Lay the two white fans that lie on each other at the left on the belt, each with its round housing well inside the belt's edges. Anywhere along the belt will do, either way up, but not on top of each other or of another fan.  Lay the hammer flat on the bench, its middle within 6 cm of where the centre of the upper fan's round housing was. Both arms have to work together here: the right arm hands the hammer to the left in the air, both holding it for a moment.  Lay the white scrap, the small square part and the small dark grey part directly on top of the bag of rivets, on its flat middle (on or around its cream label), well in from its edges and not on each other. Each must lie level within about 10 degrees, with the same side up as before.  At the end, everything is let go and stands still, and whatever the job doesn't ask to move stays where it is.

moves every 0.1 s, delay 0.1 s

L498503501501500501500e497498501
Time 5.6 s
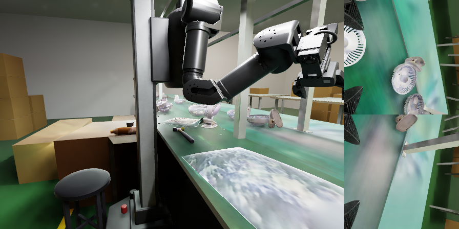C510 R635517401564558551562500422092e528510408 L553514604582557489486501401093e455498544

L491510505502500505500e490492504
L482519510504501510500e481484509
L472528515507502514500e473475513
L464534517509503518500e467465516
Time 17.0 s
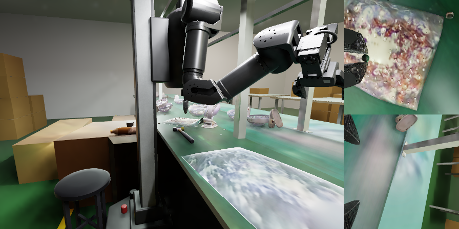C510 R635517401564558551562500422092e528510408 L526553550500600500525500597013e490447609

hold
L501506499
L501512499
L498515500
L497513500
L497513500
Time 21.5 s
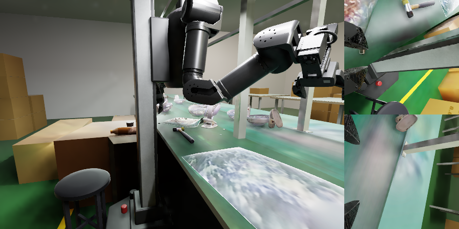C510 R635517401564558551562500422092e528510408 L474552541502563422401514508029e446441588

L504510490490442505500e464517449
L501513495492448504500e472519452
L496515497493456504500e480518457
L493514498495465503500e486517464
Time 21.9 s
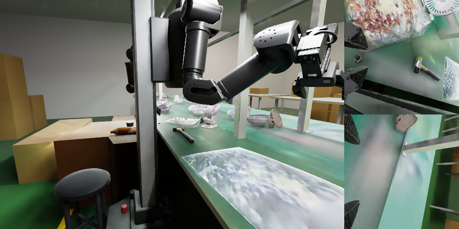C510 R635517401564558551562500422092e528510408 L477555538558555440426505433029e432446569

L492513498497475503500e491513472
L494508497498485502500e495508483
L497503498499494501500e498504493
L499501498
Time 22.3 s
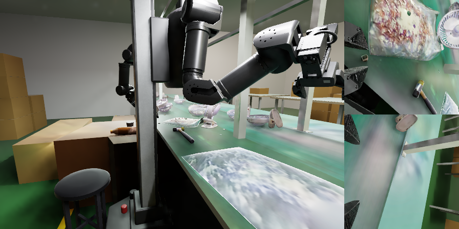C510 R635517401564558551562500422092e528510408 L475559538573555459450501413029e428451559

hold
hold
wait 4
L502503498
L504505497
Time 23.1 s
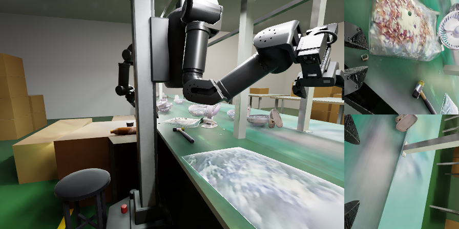C510 R635517401564558551562500422092e528510408 L475560538573555459451500413029e428451559

L507505496
L507505496
L506504497
L505504497
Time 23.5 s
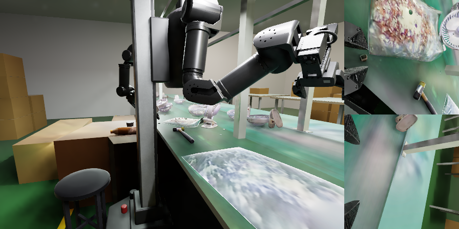C510 R635517401564558551562500422092e528510408 L477562537573555459451500413029e428452558

L505504497
L504503497
L503503498
L502504498
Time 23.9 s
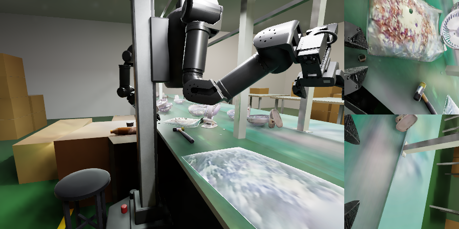C510 R635517401564558551562500422092e528510408 L478563537573555459451500413029e428453558

L501504499
L500504499
L500505499
L501505499
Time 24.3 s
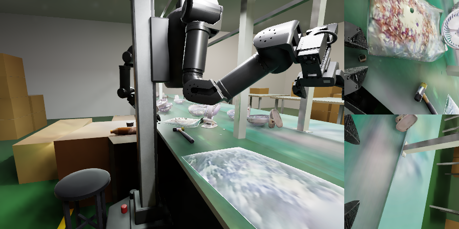C510 R635517401564558551562500422092e528510408 L479564536573555459451500413029e428454558

L501504499
L501503499
L501503499
L501504499
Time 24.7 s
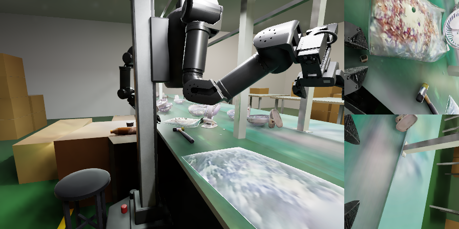C510 R635517401564558551562500422092e528510408 L479566536573555459451500413029e429456558

L501504499
L501504498
L500502498
L500502499
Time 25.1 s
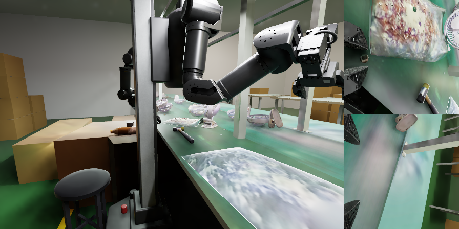C510 R635517401564558551562500422092e528510408 L479567536573555459451500413029e429457557

L499502499
L499502499
L499502499
L499502499
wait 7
L499501499
L499500499
L499500500500500500495
L499501500500500500495
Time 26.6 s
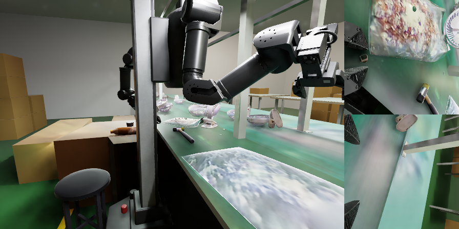C510 R635517401564558551562500422092e528510408 L479567536573554459451500413029e429458557

L500501500500500500492
L500501500500500500492
L500501499500500500492
L499501499500500500492
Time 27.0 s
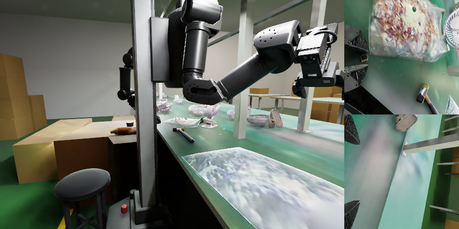C510 R635517401564558551562500422092e528510408 L480567536573554459451500413022e429458557

L499501499500500501492
L499501500500501501492
L498501500500501500493
L498501500500500500495
